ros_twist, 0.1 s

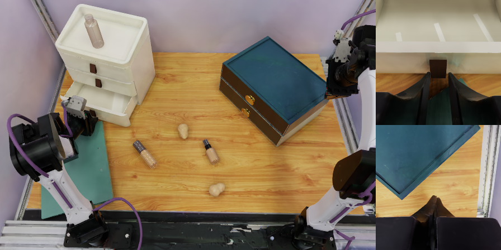R 363 -370 267, 48 -3 -88, -6 -100 0, 0. L 417 398 37, 91 -29 -31, -30 -95 1, 23. Camera -155 30 960, 51 1 -86, 2 -100 0

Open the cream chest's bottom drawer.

right_twist: {linear: {x: 0.000, y: 0.000, z: 0.000}, angular: {x: 0.00, y: 0.00, z: 0.00}}
right_gripper: {position: 0.000}
left_twist: {linear: {x: -0.001, y: 0.006, z: -0.002}, angular: {x: 0.00, y: 0.00, z: 0.00}}
left_gripper: {position: 0.044}
